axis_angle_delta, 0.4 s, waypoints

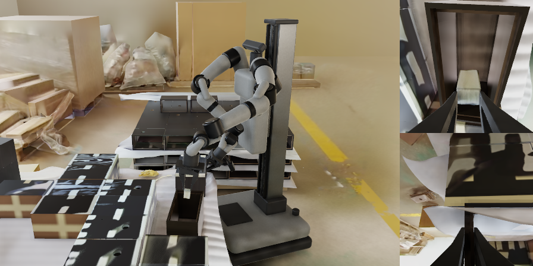R 258 50 39, 56 -23 -80, 38 93 0, 9. L 485 467 189, 13 2 -99, -92 39 -11, 23. Camera 852 1648 851, -31 -89 -34, -94 33 0

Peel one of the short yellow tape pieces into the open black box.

right position: 0.0 0.1 -0.1; rotation: 0.10 0.97 0.22 0.7; gripper: 0.0
left position: 0.2 0.0 -6.2; rotation: -0.28 0.95 -0.15 2.9; gripper: 1.9
